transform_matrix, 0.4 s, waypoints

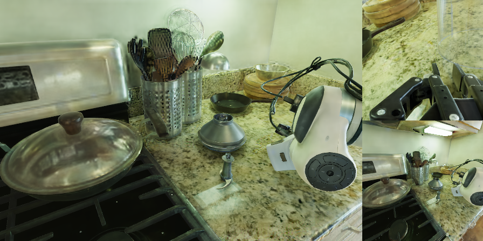R 550 -79 20, 64 -70 -31, -77 -57 -30, 25. Camera 187 498 366, 79 -41 -45, -47 -89 -1
matrix: -0.032 -0.768 0.640 0.550 -0.426 -0.569 -0.704 -0.079 0.904 -0.295 -0.308 0.020; gripper: 0.025

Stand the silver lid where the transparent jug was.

matrix: 0.195 -0.875 0.443 0.515 -0.550 -0.472 -0.689 -0.042 0.812 -0.110 -0.573 0.095
